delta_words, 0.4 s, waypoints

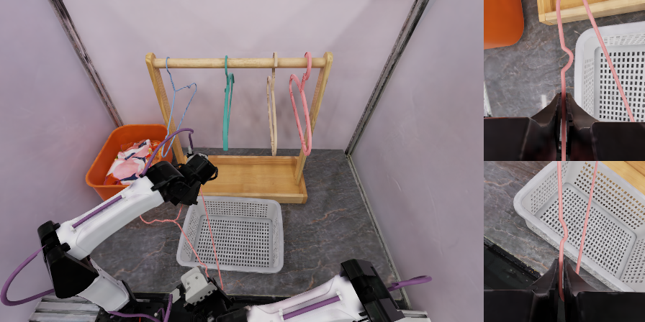R -95 648 173, -37 35 86, 84 -28 47, 4. L -195 615 419, -19 75 63, 94 32 -10, 5. Camera 849, -1 73 68, 100 2 0

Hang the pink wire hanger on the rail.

R left 1 down 2 near 1 tipnear 1 ccw 1 tipleft 1 close 4 L near 1 tipaway 0 open 39
